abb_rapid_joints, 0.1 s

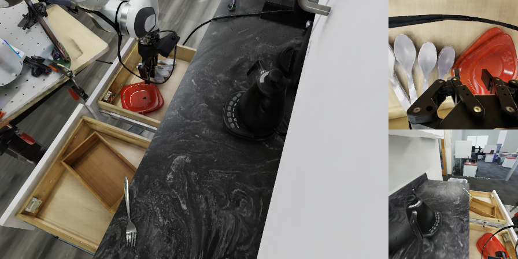R joints 18 60 36 -116 -78 130 -93, 276 374 -103, 13 -28 -95, 40 -86 31, 46. Camera 844 22 714, -30 33 -90, 75 66 -1
MoveAbsJ [17.8,59.6,35.9,-116.5,-77.8,130.5,-92.9], vmax, fine, tool0;
g_MoveTo 45.6;

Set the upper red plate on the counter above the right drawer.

MoveAbsJ [17.0,60.7,34.8,-117.6,-80.7,133.9,-90.5], vmax, fine, tool0;
